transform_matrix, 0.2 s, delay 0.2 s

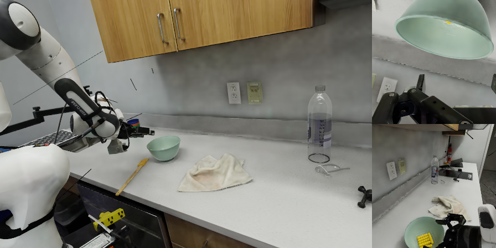R 491 400 147, 87 8 -49, -23 94 -26, 88. Camera 112 -544 506, 51 80 -32, 80 -57 -17
matrix: -0.435 -0.234 0.869 0.491 -0.338 0.938 0.083 0.400 -0.835 -0.257 -0.487 0.147; gripper: 0.088

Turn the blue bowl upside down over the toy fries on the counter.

matrix: -0.405 -0.315 0.858 0.478 -0.355 0.919 0.170 0.429 -0.842 -0.236 -0.484 0.136
